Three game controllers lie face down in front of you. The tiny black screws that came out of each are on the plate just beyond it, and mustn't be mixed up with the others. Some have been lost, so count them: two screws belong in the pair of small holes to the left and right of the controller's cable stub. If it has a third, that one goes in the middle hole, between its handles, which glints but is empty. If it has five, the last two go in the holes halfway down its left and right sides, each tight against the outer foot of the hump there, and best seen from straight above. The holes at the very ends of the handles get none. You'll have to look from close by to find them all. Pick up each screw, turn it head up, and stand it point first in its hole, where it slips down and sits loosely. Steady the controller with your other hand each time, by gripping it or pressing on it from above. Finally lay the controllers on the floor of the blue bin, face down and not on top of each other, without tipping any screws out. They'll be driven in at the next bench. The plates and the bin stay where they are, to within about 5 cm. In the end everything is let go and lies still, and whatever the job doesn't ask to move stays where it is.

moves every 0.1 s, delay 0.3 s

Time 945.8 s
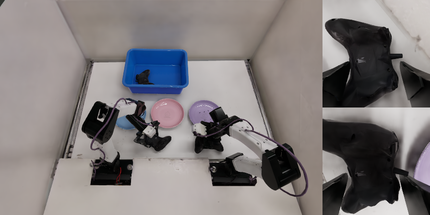C561 R563736331461592501504501600082 L488733330565554447438497422086

R500503499499499500460 L498503501501501500490
R500503498499499500460 L498503501501500501493
R501495498 L499503501501500501488
R501487498 L499503501501500501488
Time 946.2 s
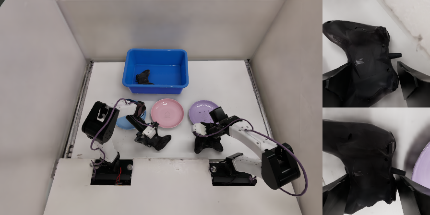C561 R563736332460592501503500600073 L488734330565554447438499422077

R502476496497505499490 L499502501501500501460
R503465494496512498490 L499502501501500501460
R501464501498521499490 L499494501501500501460
R499467508502529500490 L499486501
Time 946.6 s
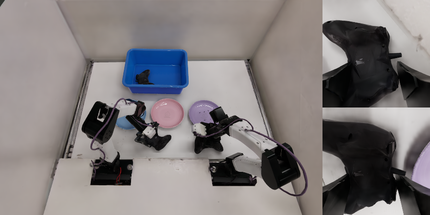C561 R563736332460591501502500600073 L488734330565554447438499422077

R498476512503539500490 L497470497497498503490
R496482513503547500490 L495454493492496505490
R482484514505550502490 L496440506492487504460
R470486514507552503490 L501428520492479502460
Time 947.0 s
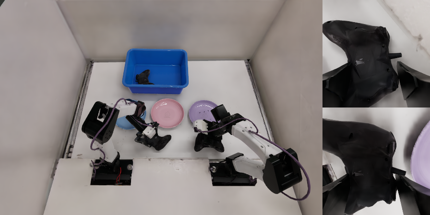C561 R563729331461592504518504598072 L488734330565554447438499422074

R463489511506547503490 L502423533493471501460
R462492509506544503490 L503419538493467501490
R460493509505544503490 L505419545494464499490
R455491510507544504490 L507420551495462496490
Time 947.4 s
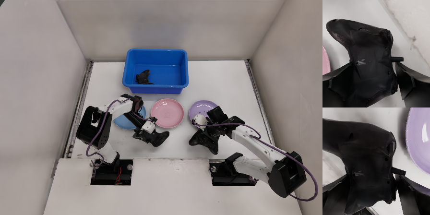C561 R559727331467593518553502585072 L486723335568557454446497416072

R446487511508545505490 L508425560498461494490
R438483514510546506490 L509429568501461493490
R434482514511545507490 L509438569503464493490
R434483512511543506490 L508444568505466493490
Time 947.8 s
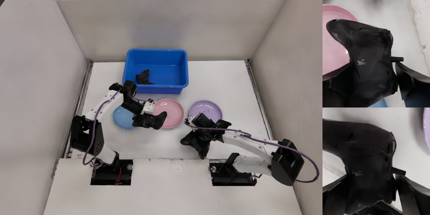C561 R549731327479595523576501565072 L486705350577560479477495403072

R440484509510541505490 L507451569506467493490
R446484508510540504490 L506455571506466494490
R455484506509540502490 L506458578506464494490
R462485505509540501490 L505458582507463494490
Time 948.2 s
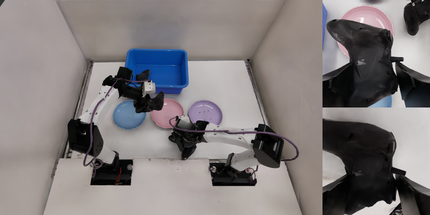C561 R531731326490595530593498537072 L487694368581559506511496401072

R465484504509543500490 L505460585508462495490
R467484503509546499490 L505460585508462495490
R472484504509544499490 L506463582509463495490
R478484504509541499490 L507464579510464495490
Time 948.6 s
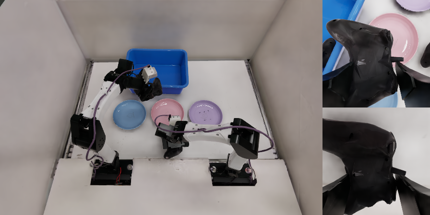C561 R516732325501594533600497505072 L486691386573561531542495409072

R484484506509531499490 L508466573510465496490
R486483508509522499490 L508466571511466496490
R491483508509513500490 L506468570512465496490
R497483507508507499490 L504469568513463495490
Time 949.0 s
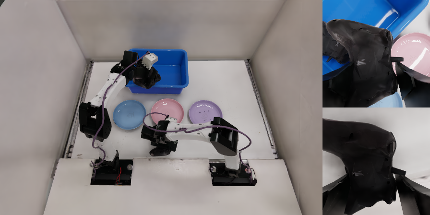C561 R505732324512594531596497472072 L485692405559564550567496426072

R502483506508504499490 L504477572515459495490
R502483506508502499490 L505483576517455494490
R501484506508501499490 L508496571517456495490
R500484506508501499490 L510507563516458495490
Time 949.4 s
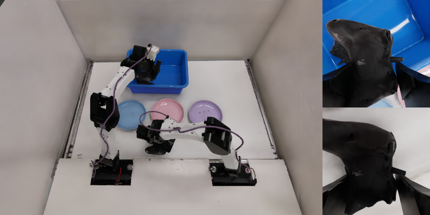C561 R501732325518594529589497456072 L485697424535567566588500453072

R500485506507500499490 L511511553515463495490
R501488506506500500490 L513510548515467495490
R503493505504500500490 L516495541515476494490
R503496503 L517482534515484494490
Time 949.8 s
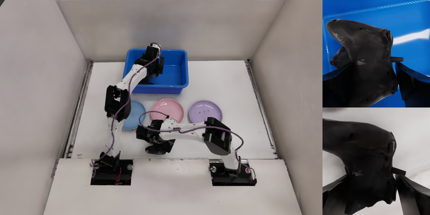C561 R500730325519593531589497454072 L487712440506567574599505487072

R501496501 L513468522513491494490
R500497500 L508462514512493495490
R500497499 L506460510511495496490
R500497499 L507458510512495496490
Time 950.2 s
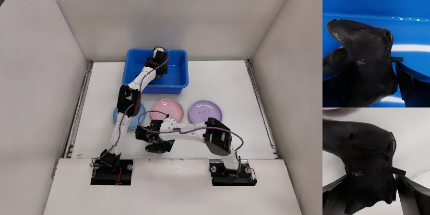C561 R501729326520591535589498454072 L491725450492564576600506506072

R500497499 L507458511512496496490
L507458511512496496490
L507461510511497496490
R501503499 L507468508509498496490
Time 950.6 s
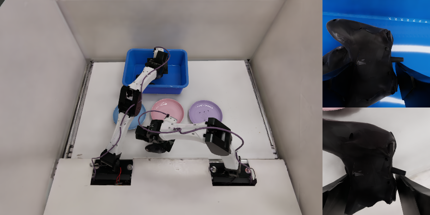C561 R501728327520591536589499454072 L491726450490564576600506508072

R501504499 L505478505506499497490
R500503499 L503484503504500498490
R499502500 L501487503503500498490
L500489503503500499490
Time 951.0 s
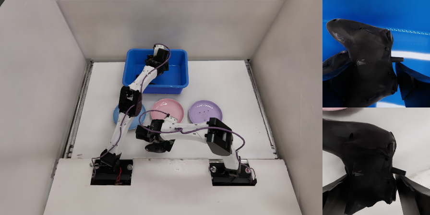C561 R501727327519591536589500454072 L492720452489559580599504511072

L500490502
L500491501
L500492501
L499493500
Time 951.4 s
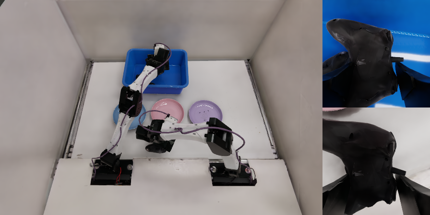C561 R501728326519591536589499454072 L493718453489558581599503512072

L499495499
L500496499
hold
L500503499
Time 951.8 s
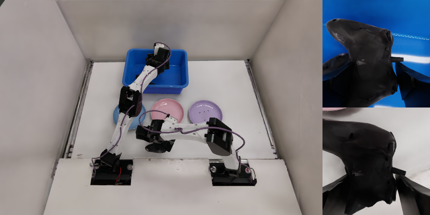C561 R501728327519591536589499454072 L493717453489557582599502512072

L499506499
L499506499
L499506499
L500506499
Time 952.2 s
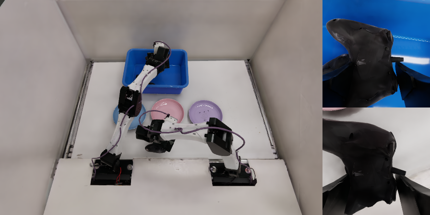C561 R501728327519592536589500454072 L493714454490556582599501512072

L500506499
L500505499
R498509500 L499509502499498500490
R495518500500500501490 L498513506500495500490
R497524499 L500518510502495498490
R502530498500500498490 L503524513505496497490
R503524498 L503540509501497498490
R501516498 L502553504498498500490
R500509499 L500553500495498501490
R501507499 L499551499495499501490
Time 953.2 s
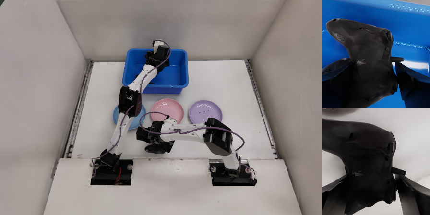C561 R500732326518592535589500454072 L493713456488551585599499514072

R502507498500500499522 L499548497494499502490
R502506498500500498523 L498548496493499502490
R503506498500500498522 L499542496494499502490
R502505498 L499538497494499502490
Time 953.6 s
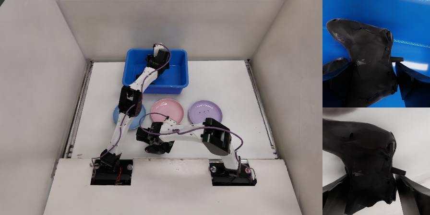C561 R500734327518592536589501454072 L493719456488552585599499515072

R502505498 L500538497494499502505
R502504499 L499536497494499502500
R502494499 L499535497495499502508
R501484500 L499534498495499501500
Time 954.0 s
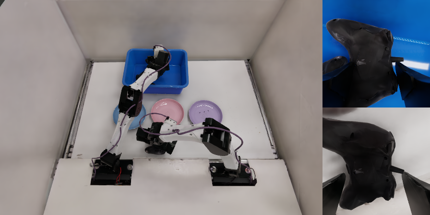C561 R500735326518592535589500454094 L493721455487553584599500515072

R507470498499502498500 L499531497495499501514
R512456497497503496500 L499524498496499501500
R520448504494512501483 L499513498497500501505
R529445511492520505483 L500507497498500500495
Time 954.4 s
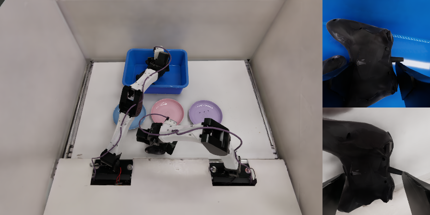C561 R501735326520592535589498454094 L493726455487554583599501515073

R545448524489530511468 L500505497498500500510
R555448535489538515479 L500504497498500500514
R562461539489540516472 L499498497498501501511
R561472537489538517485 L499492498
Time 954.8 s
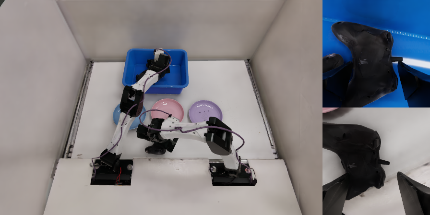C561 R505726327524593529585495448075 L493729455486555582599501516082

R560486536490538518476 L499483496
R558494539492538520485 L499473496497501502500
R555500544496538522482 L500466498499501501500
R551503549501537523491 L501462500
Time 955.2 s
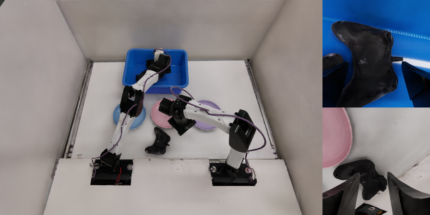C561 R522716340520597515562499422045 L493729455486555582599501517093

R550514549504535522494 L500477498
R551523549506534521500 L499490496
R543527537506526516500 L498501495497501502500
R534525529506519512500 L498505495497501502500
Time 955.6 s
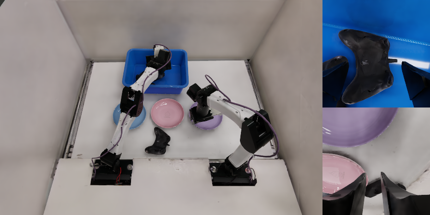C561 R547719354508600500520498402023 L493720456486554583599500517093

R519519516504510507500 L499503496
R511518506501504505500 L499502496
R505511503500501503500 L499500497
R503505503500500503500 L499499497
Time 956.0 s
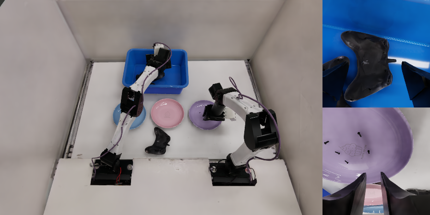C561 R563729362499600499491499400023 L493718456486555582599500517093

R500499505502500503500 L499496498
R500497505502500503500 L500493499
R500497504502501503500 L500492500
R500497503501501503500 L501490500
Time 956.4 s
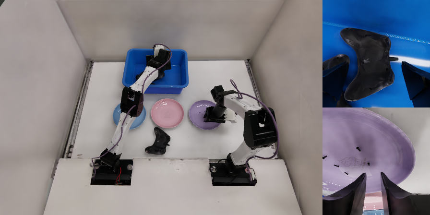C561 R565734362497600498488498401023 L492721455485556581599502517093

R500497503501500503500 L501490500
R500497502 L500491500
R499497501 L500490500
R499498501 L500491501
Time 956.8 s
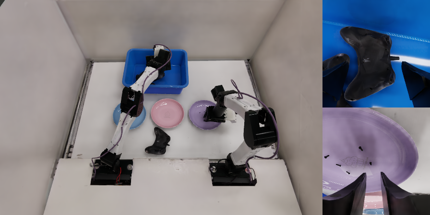C561 R565734363496600499488498401023 L492722455485557581599502517093

R499498501 L501492500
R500498501 L501495500
R500498501
R500498501
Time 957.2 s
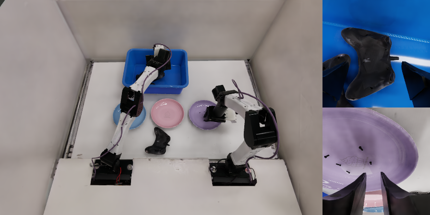C561 R565734363495600499488498401023 L492720455485556581599502516093

R500498501 L500502500
hold
R500498501
R500498501
R500498501
R500498501
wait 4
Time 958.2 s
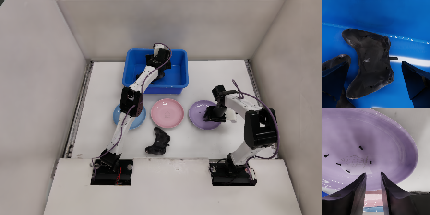C561 R565733363494600499488498401023 L492719455486556582599502516093

hold
R502504503500499500500 L501494495500499499500
R504508505501498500500 L502487490501499498500
R505511505 L503470473501499497494
R506513505 L506450460503498495494
R504515501 L513430452506502492490
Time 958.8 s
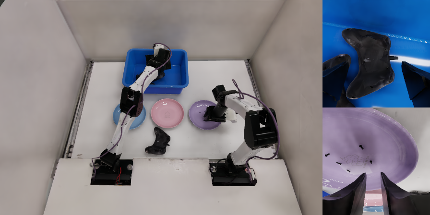C561 R565733363494600500488499401023 L492720454486557581599502516093

R503517497497499499500 L518418451510505490494
R502518495496499499500 L520426447511514489491
R502519494496499499500 L521441444510522489495
R503519493495499499500 L521463436507534491491
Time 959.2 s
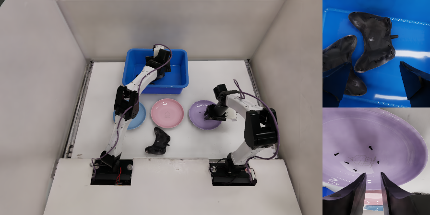C561 R566733366494600504489503401023 L493709440488559580599502513085

R503519491495499499500 L523475430506544492494
R503517491495499499500 L518490419505551493491
R503515492495499499500 L515498411503555493495
R502513493495500499500 L508508412502551493493
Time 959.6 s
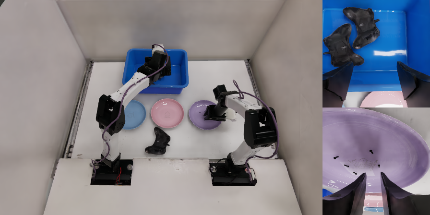C561 R566735366494600504490503401023 L497690418511554583599492492075

R502513493495500499500 L503514416500546494500
R502512493495500499500 L502520424500540495500
R502512494495500499500 L503523429499536496500
R502511494496500499500 L503525431499534496500
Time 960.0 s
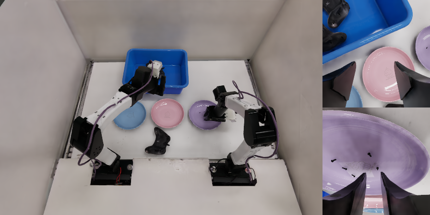C561 R566736365494600503490503401023 L496691389550553569585486449067

R502507495 L501527430499533497500
R502503497 L498531425498532497500
R502502498 L496534421497532498500
R502502498 L495537418496531498500
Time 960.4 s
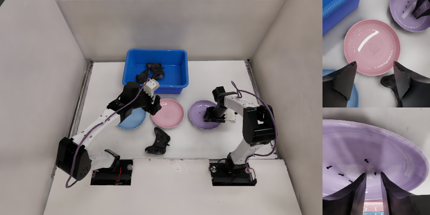C561 R566739364494600500490499400023 L494696366571551548563483424066

R502502498 L495539416495531499500
R502502498 L495539419494529500500
R502502498 L495537422493527500500
R502502498 L497532442494521500500
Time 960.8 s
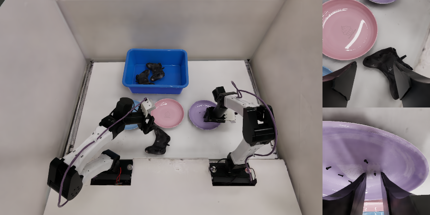C561 R566739364494600500490499400023 L491705343583548529541484410066

R501502498 L499528459496516500500
R501502498 L500528476494510502500
R502502498 L499529484493506503500
R502502498 L500519491494503502500
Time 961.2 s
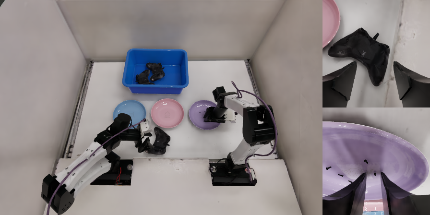C561 R566739364494600500490499400023 L489714323588546509518485403066

R501502498 L502510495496503501500
R501502498 L503503497497503500500
R501502498 L504501498498503500500
R502502498 L503501498497502500500
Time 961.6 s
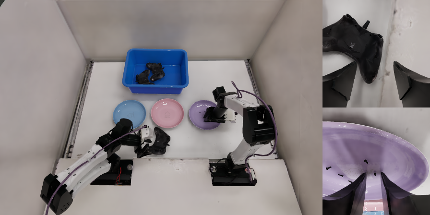C561 R566739364494600500490499400023 L488721319587549504515481403066

R502502498 L503502498497502500500
R501502498 L503502498497502500500
R501501498 L502501498
R502502498 L501499499
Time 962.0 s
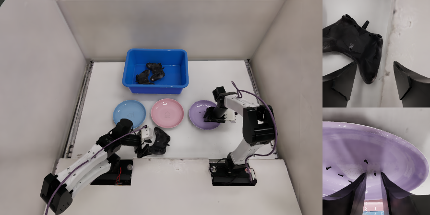C561 R566739364494600500490499400023 L488721318587549504514481403066

R502502498 L501498499
R501502498 L501498500
R501502498
R502502498
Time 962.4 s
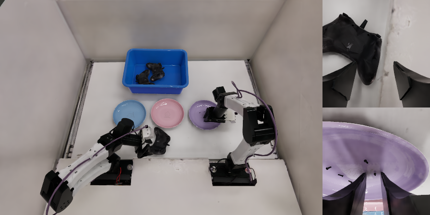C561 R566739364494600500490499400023 L489722318587549501513479403066

R502502498
R501501498499500499495 L497503503501501499500
R501502498499500499495 L494507505502503498500
R501502498499500499495 L497513509505502497500
R502502498499500499494 L500519512507501496500
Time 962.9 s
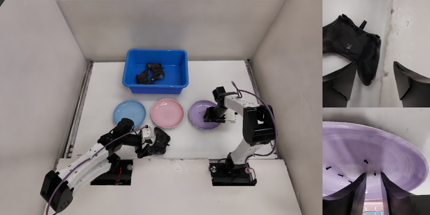C561 R566739364493600500490499400023 L489722318587548500512479403066

R502501498499500499495 L498529501502502499500
R502501498500500499494 L495534495497501502500
R502501499500500499494 L495524495497500502500
R502502499500500499495 L496515497
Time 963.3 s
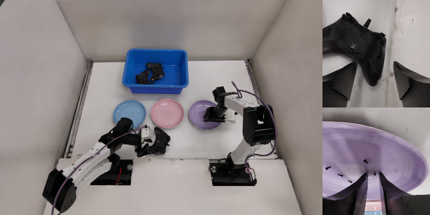C561 R566739364493600500490499400018 L488724320588547501511481402066

R502501499500500499495 L498505500
R502501500500500498495 L499502500
R502501500500500498495 L498503499500499500495
R502501501500501498495 L498504499499499501495
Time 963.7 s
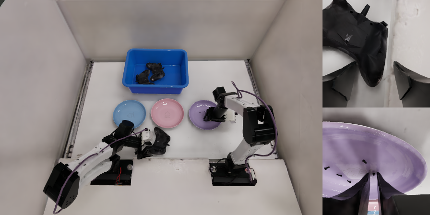C561 R566739364493600499491499400010 L487732319587548498510479403066

R502501503 L498504498499499501494
R502501503 L498503499499499501494
R502501503 L498503499499499501495
R502501502 L499502500499499501494
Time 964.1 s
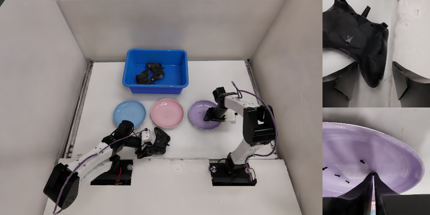C561 R566739363493600498491498400002 L487732319588548499509480402061

R502501503501501498507 L499501500499500501494
R502501503 L499501500499500501494
R503501503 L499501500499500501494
R503501503 L499501500500500500494
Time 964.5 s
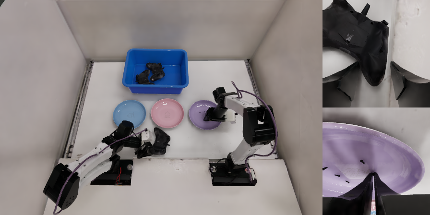C561 R566739363493600498491498400002 L487733319588548499510480403055

R503501503 L500500500500500500494
R502501502 L500500500500500500494
R502501503 L500500499500500500495
R503501503 L500500499500500500495
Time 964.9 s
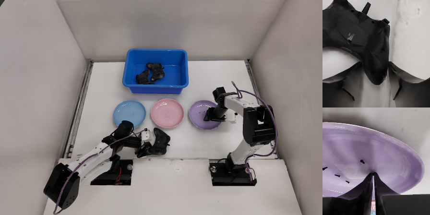C561 R566739363493600498491498400002 L487733319588548499510479403047

R503501503 L500500499500500500507
R503501503
R502501502
R503501502
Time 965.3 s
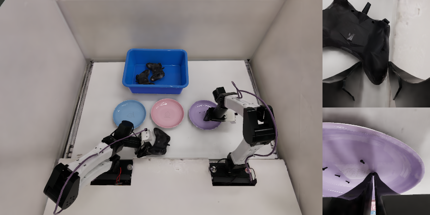C561 R566739363493600498491498400002 L487733319588548499510479403047

R503501502
R503501502
R502501502
R502501502
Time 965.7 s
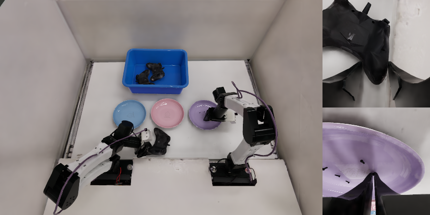C561 R566739363493600498491498400002 L487733319588548499510479403046

R503501503
R503501503
R503501503
R502501502
R503501502
R503494502
R503487503
R503483501501490497500
R503478502501480495500
R501477501501470495500
R496478500500463497500
R492482497500459498500
R490484496499456499500
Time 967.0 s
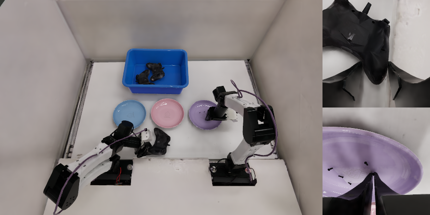C561 R569738364499600499494499400002 L487733319588548499510480403046

R490483497501453499500
R490483500502450499500
R490483502504445498500
R489482505506441498500
